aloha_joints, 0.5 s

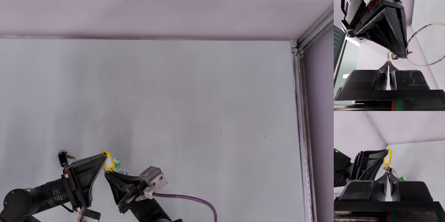R joints 39 80 39 39 -2 30, 327 -10 226, 75 66 -3, 56 -67 -49, 7. L joints -30 90 45 44 39 109, 359 5 265, 35 -94 0, 31 11 -95, 2. Camera 322 -140 1016, 20 0 -98, 2 -100 0
[-0.519, 1.572, 0.785, 0.771, 0.688, 1.911, 0.02, 0.686, 1.393, 0.682, 0.675, -0.032, 0.520, 0.08]

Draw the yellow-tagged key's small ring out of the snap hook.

[-0.519, 1.572, 0.785, 0.774, 0.688, 1.911, 0.00, 0.648, 1.408, 0.668, 0.712, -0.086, 1.028, 0.02]
